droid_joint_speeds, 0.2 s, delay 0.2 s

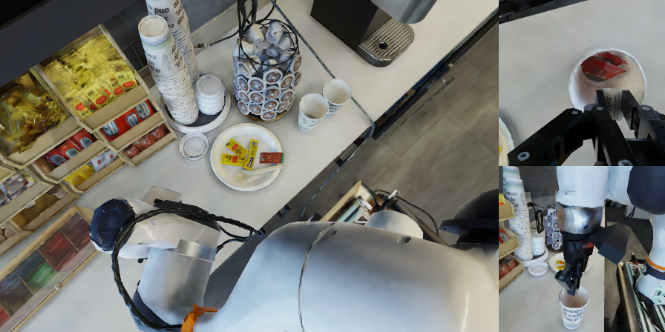R joints 18 -15 19 -150 6 136 47, 333 252 146, 0 -1 -100, 25 97 -1, 22. Camera 176 153 882, 23 -21 -95, -68 -74 0

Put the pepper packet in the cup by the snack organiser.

[-0.02, 0.18, 0.03, -0.09, -0.05, 0.27, 0.05, 1.00]
